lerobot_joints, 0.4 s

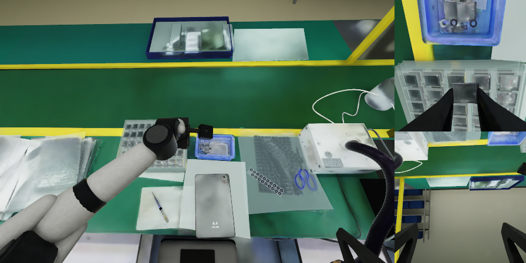R joints 52 71 127 -141 5 -67 -68, 279 -262 380, 79 -3 -61, 5 100 1, 89. L joints -48 18 -52 -83 -30 43 -74, 554 43 103, 12 -9 -99, -99 3 -13, 25. Camera 298 -26 652, 47 3 -88, 1 -100 -3
{"right_j1.pos": 51.9, "right_j2.pos": 70.7, "right_j3.pos": 126.8, "right_j4.pos": -141.4, "right_j5.pos": 4.9, "right_j6.pos": -66.6, "right_j7.pos": -68.5, "right_grip.pos": 99, "left_j1.pos": -47.7, "left_j2.pos": 17.9, "left_j3.pos": -51.8, "left_j4.pos": -82.6, "left_j5.pos": -29.6, "left_j6.pos": 43.2, "left_j7.pos": -74.0, "left_grip.pos": 27}

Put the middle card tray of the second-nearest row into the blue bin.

{"right_j1.pos": 51.9, "right_j2.pos": 70.7, "right_j3.pos": 126.8, "right_j4.pos": -141.4, "right_j5.pos": 4.9, "right_j6.pos": -66.6, "right_j7.pos": -68.5, "right_grip.pos": 99, "left_j1.pos": -46.1, "left_j2.pos": 7.8, "left_j3.pos": -51.7, "left_j4.pos": -76.0, "left_j5.pos": -33.1, "left_j6.pos": 43.7, "left_j7.pos": -69.8, "left_grip.pos": 24}
